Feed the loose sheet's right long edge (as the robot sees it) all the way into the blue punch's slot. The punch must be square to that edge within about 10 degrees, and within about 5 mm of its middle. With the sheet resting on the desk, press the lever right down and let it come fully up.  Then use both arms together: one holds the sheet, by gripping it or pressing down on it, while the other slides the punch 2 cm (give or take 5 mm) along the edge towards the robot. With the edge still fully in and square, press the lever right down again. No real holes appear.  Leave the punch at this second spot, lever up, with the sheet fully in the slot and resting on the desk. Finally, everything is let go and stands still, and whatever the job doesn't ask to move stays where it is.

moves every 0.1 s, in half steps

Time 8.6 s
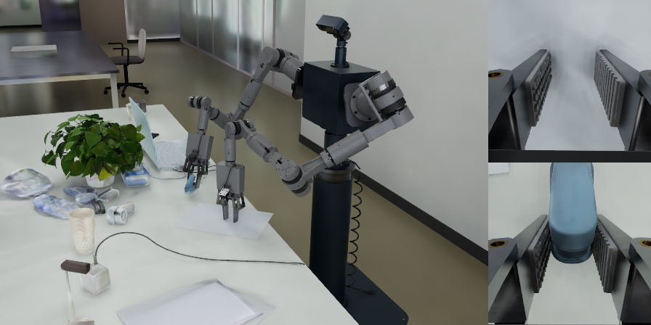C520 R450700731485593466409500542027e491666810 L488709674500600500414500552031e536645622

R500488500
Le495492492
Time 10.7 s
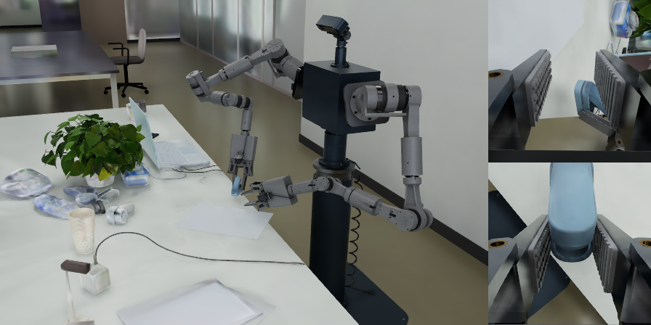C520 R496700723488593465405500532027e456623806 L503694685425537556471407523031e625670597

R524518486 L606506477518500520500
R510526484 L615504476515502516500
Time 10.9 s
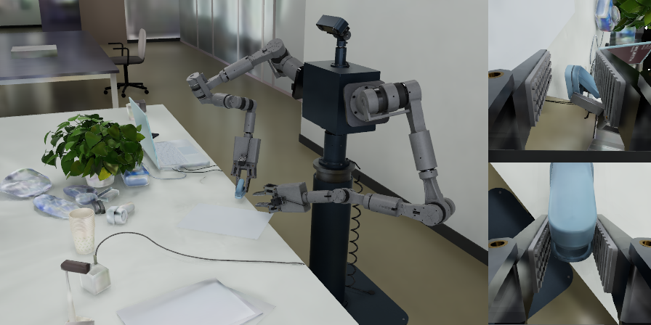C520 R498702721488593465405500531027e457625803 L514693683423526558479404516031e642665599

R501524485 L611508475515502516500
R499520487e499494487 L605514475515502516500
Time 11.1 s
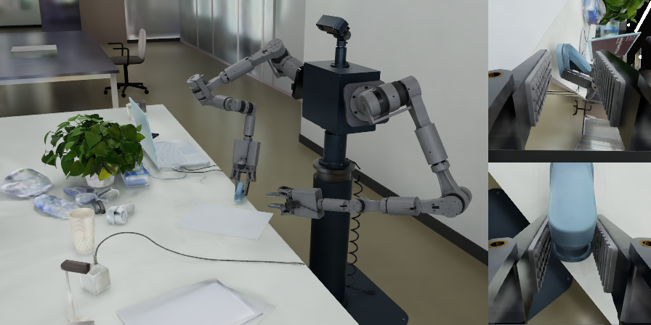C520 R497705720489593465405500532027e457625802 L525693681422517560487401511031e653660601

R495510485e495484485 L569554481518500520500
R493504485 L537590486520500522500
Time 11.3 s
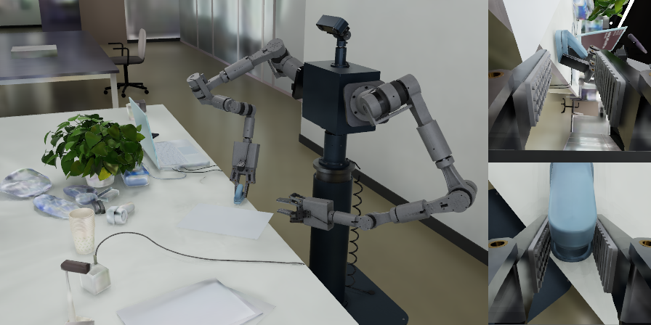C520 R497706719488593466405500532027e457624801 L532700679422507562495400504031e657659604

R497502486 L505584498512498513500
R497500490 L484556509506498507500
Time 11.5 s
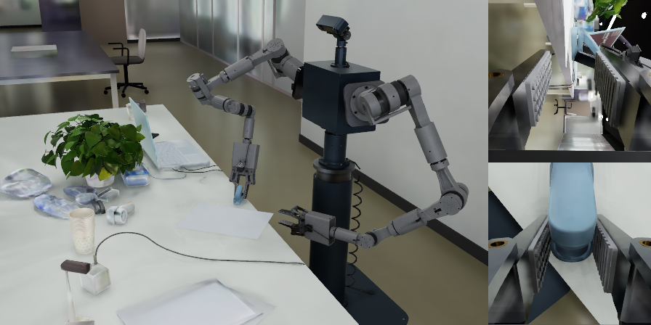C520 R497706718488593466405500532027e457624800 L533707678421503561498400501031e655662608

R498500495e496486492 L486522510e472520507
Re496486494 L495506502e488504493
